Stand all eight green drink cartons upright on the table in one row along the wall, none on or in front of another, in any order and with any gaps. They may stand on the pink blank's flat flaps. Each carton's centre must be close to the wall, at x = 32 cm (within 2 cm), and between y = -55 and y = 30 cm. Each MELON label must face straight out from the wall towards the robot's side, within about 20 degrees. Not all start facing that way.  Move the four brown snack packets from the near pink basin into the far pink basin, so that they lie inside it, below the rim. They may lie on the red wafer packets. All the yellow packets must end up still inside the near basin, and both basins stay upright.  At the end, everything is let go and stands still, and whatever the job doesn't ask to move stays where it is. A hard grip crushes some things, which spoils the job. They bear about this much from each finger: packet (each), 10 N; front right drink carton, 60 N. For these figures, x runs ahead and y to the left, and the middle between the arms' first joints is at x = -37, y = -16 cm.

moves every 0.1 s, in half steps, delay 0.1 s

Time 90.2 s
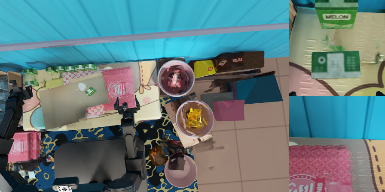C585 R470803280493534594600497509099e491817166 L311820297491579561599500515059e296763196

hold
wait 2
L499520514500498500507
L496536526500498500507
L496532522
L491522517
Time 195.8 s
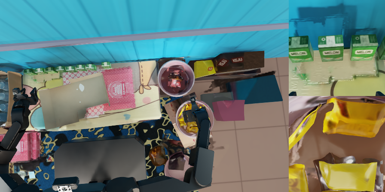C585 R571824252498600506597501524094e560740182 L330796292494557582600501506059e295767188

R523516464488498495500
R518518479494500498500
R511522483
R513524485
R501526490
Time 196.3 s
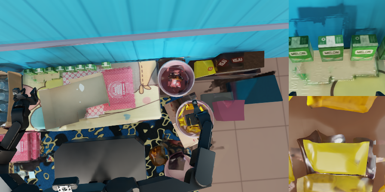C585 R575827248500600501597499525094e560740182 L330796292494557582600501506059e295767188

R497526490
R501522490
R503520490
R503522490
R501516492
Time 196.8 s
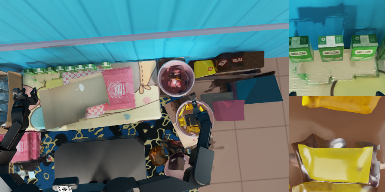C585 R575832247500600501597500525094e559742183 L330796292494557582600501506059e295767188

R498510494
R500504494
R500504494
R500504494
R500504494
R500502496
R500502496
R500502496
R500502496
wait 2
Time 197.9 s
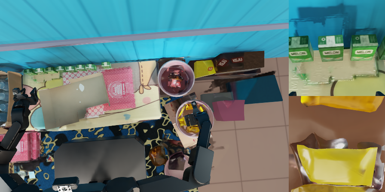C585 R575833246500600500597500525094e559743183 L330796292494557582600501506059e295767188

hold
hold
R502508502500500500484
R502516502500500500483
R502524506502500500492
R499526508
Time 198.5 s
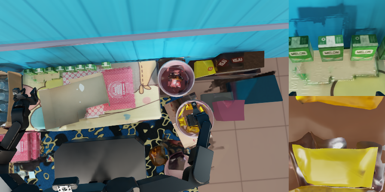C585 R575836246500600500597500525076e559745184 L330796292494557582600501506059e295767188

R501522508
R501508512
R501502514
R501504514
R497510514
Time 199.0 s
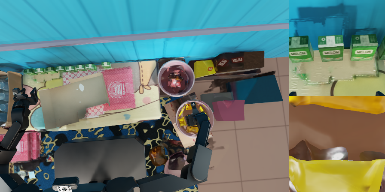C585 R576840246501600499597500525076e558748185 L330796292494557582600501506059e295767188

R495514512
R497510512
R499502512
R499498512
R499498510
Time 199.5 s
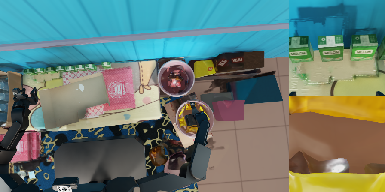C585 R576843246500600499597500525076e557750186 L330796292494557582600501506059e295767188

R499498510
R497496510
R497496510
R497498510
R498498506
hold
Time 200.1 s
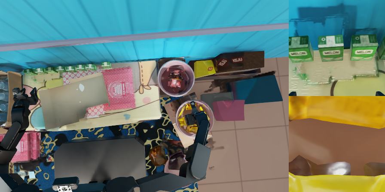C585 R575842247500600500597500525076e557750187 L330796292494557582600501506059e295767188

hold
hold
R500500500500500500495
R500498500500500500495
R500500500500500500495
R500500500500500500495
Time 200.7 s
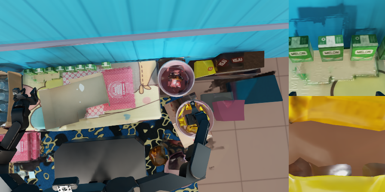C585 R575842247500600500597500525072e557751187 L330796292494557582600501506059e295767188

R502500500500500500495
R500500500500500500495
R500498500500500500495
R500498500500500500495
R502500500500500500495
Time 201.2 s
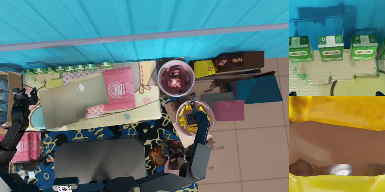C585 R575842247500600500597500525062e557751187 L330796292494557582600501506059e295767188

R502500500500500500495
R500498500500500500495
R500498500500500500495
R502500500500500500495
R502500500500500500495
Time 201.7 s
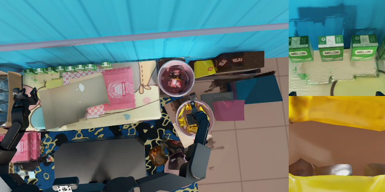C585 R575842247500600500597500525059e557750187 L330796292494557582600501506059e295767188

R501492508500500500509
R501486514
R499476514
R498472506
R500472506
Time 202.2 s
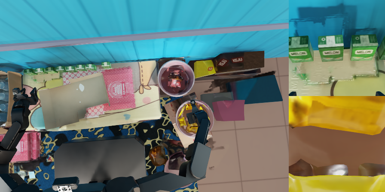C585 R574840249499600500597501526059e557750187 L330796292494557582600501506059e295767188

R502474506
R509478509504504498500
R507480515508504501500
R503482542518510503500
R506484561524516504500
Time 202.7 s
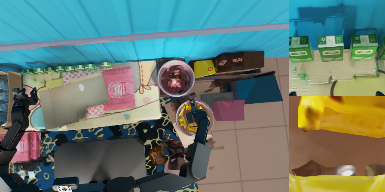C585 R574838251499600502597500524059e557750188 L330796292494557582600501506059e295767188

R502486556520514503500
R497498544516512505500
R491504541514510505500
R495498540514510503500
R498496530512506503500
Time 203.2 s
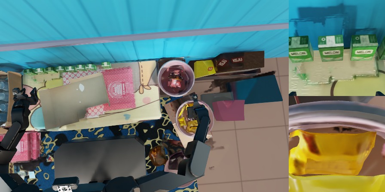C585 R574837262498599516599500514059e556752189 L330796292494557582600501506059e295767188

R501500518508504503500
R501504518506506500500
R499510514
R495512512
R499514508
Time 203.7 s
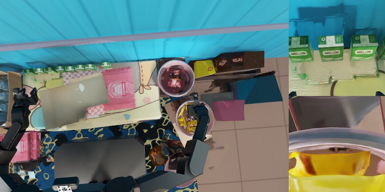C585 R575838264499598519599499512059e555753190 L330796292494557582600501506059e295767188

R499514508
R500512506
R498508504
R498502504
R498500504
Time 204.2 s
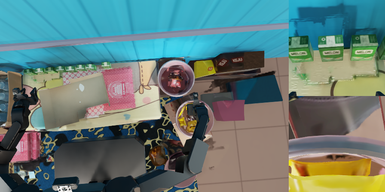C585 R575840265498598520599499511059e554755192 L330796292494557582600501506059e295767188

R498500504
R498500504
R498502502
hold
hold
hold
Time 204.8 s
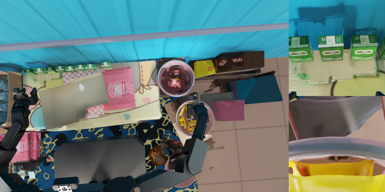C585 R575840265498598520599499511059e554755192 L330796292494557582600501506059e295767188

hold
R500500502500500500514
R500500502500500500507
hold
hold
hold
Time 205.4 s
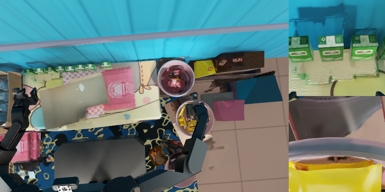C585 R575840265499598520599499511067e554755192 L330796292494557582600501506059e295767188

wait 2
R500478500
R500458500
R501442492
R512436479
R522452445492496495500
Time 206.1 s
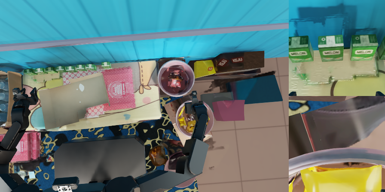C585 R572834267496598521599501511067e555753190 L330796292494557582600501506059e295767188

R515470431486494497500
R512486419482492497500
R512488415482492495500
R514486415482494495500
R510488419482494495500
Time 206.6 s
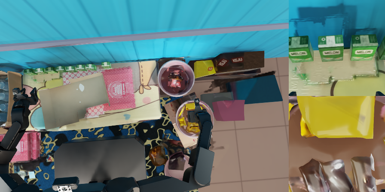C585 R575829251497599511599501515067e560742182 L330796292494557582600501506059e295767188

R509492426484494495500
R507496432484494497500
R506500444486496497500
R505502460490498497500
R504506466492498497500
